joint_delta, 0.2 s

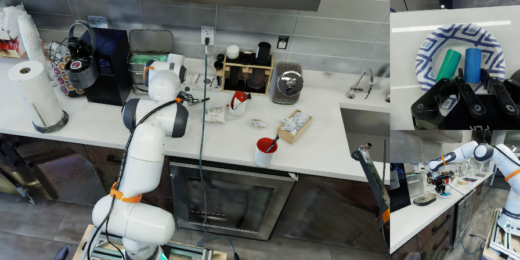R joints -4 46 12 -72 -5 91 10, 618 63 24, -45 2 -89, 5 100 0, 36. Camera -344 -265 1112, 65 14 -75, 20 -98 0

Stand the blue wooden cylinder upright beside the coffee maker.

R495487501469501528498501
